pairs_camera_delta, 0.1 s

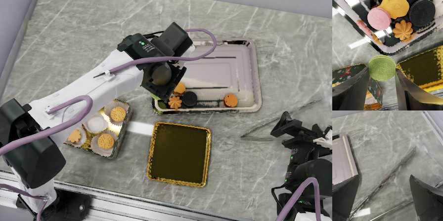R 361 31 659, 37 -85 38, 92 40 -1, 83. L -21 -57 695, 15 6 99, 81 56 -16, 42. Camera 767, -1 -24 -97

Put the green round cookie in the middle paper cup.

R: position x=+0 y=+0 z=+0 | L: position x=-45 y=+9 z=-17 rotation rx=+0.8 ry=-1.1 rz=-5.9 grip=-13
